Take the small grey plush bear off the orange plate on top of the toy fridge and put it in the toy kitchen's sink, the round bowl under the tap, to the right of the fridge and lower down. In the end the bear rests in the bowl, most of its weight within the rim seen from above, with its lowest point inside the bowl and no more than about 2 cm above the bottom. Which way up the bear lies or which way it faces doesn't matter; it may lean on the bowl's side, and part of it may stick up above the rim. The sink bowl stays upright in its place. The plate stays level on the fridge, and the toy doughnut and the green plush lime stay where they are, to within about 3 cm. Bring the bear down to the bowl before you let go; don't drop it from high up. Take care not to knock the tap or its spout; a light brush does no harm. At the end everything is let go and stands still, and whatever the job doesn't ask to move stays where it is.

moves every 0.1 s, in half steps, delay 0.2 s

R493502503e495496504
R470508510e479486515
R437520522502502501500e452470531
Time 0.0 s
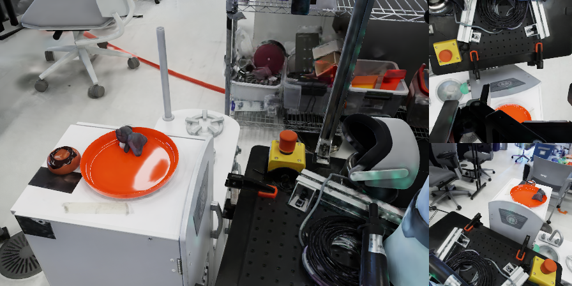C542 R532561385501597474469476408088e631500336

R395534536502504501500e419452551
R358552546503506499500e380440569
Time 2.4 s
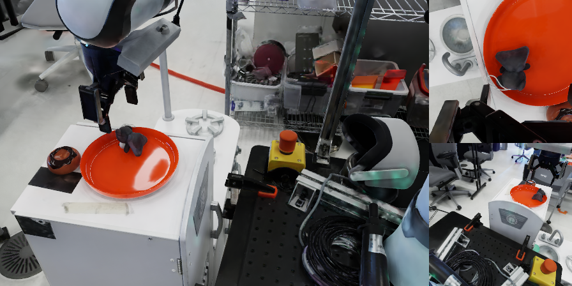C542 R458620402502600500462501408088e550497354

hold
hold
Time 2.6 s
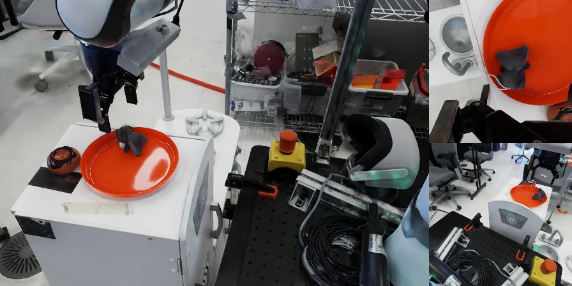C542 R458620402502600500461501408088e550497354

R504510500500498500488
R508520503500496500488
R512542503500496500492
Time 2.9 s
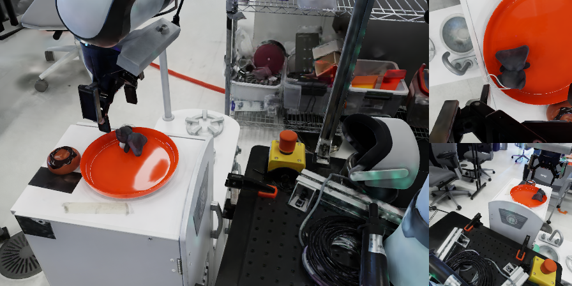C542 R458620402502600500461501408085e550497354

R516564505500494500500
R514576504498494499500
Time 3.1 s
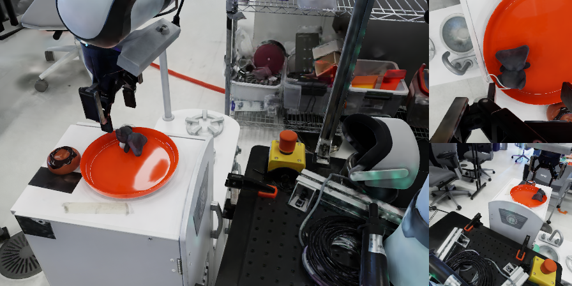C542 R458621402501600500461501408077e549497354

R510580506498492499500
R506570506498492499500
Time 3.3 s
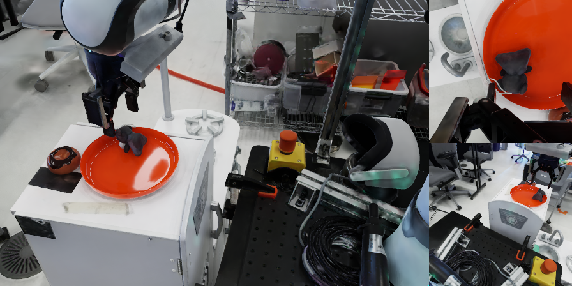C542 R459625402501600500461500408077e548498354

R503560507500494500500
R502544504500494500485
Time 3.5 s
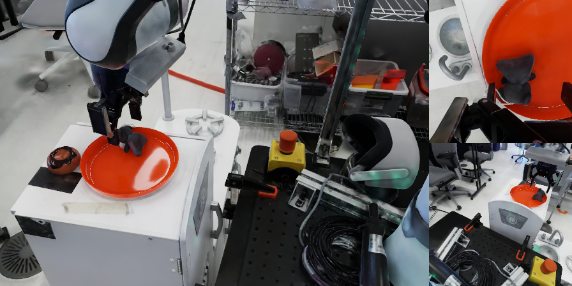C542 R460630403501600500462500408077e546499354

R502534504498494499485
R502524501498494499474
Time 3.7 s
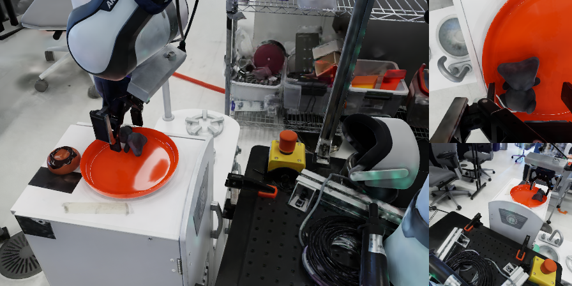C542 R460634403501600501462501408074e544501354

R501518503497494501484
R501514503497494501486
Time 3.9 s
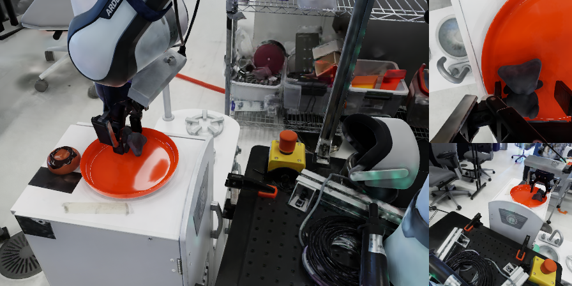C542 R460635403502600500462501408062e543501354

R501514503497494501494
R501514503
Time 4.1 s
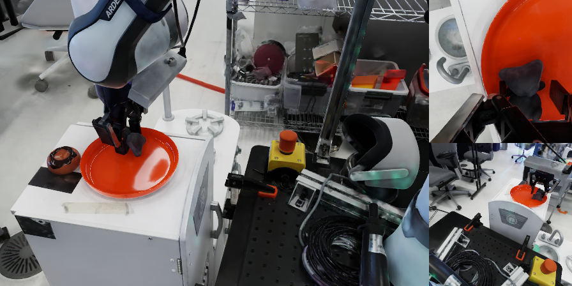C542 R460635403501600500462501408048e543501354

R502512501
R501510503500496500460
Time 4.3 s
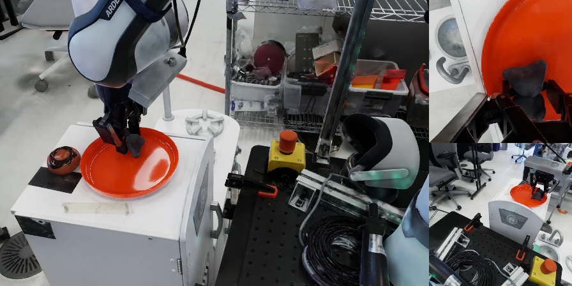C542 R460635403501600500462500407048e543501355

R501508503500498500460
R500504500500498500460
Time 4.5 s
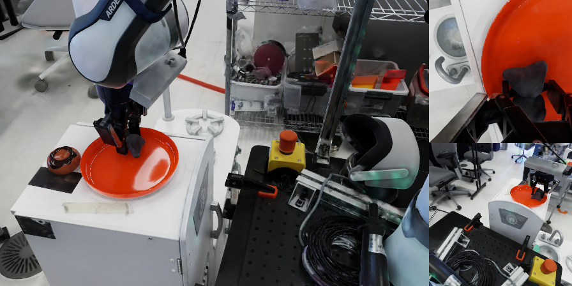C542 R460636403501600500463500407040e542502355

R501502498500498500465
R505496496499500497469
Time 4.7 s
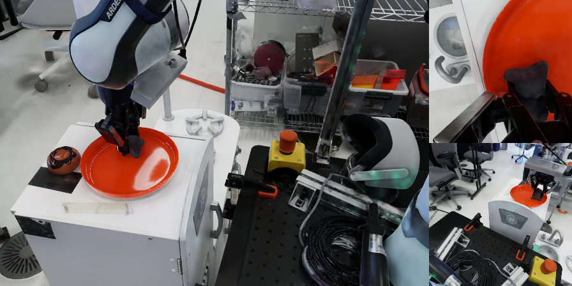C542 R459636404501600500464500407031e542502355

R505484496499500497469
R506452499499502497469
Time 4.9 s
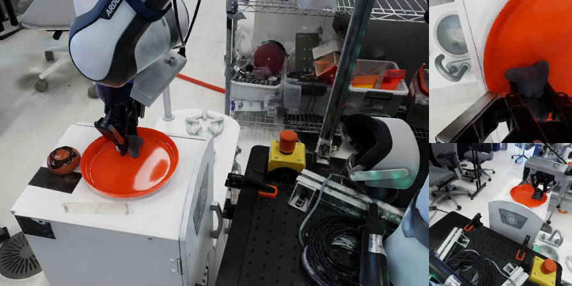C542 R459636404500600500464500407031e542501355

R508418503499504497490
R521392520497520498490
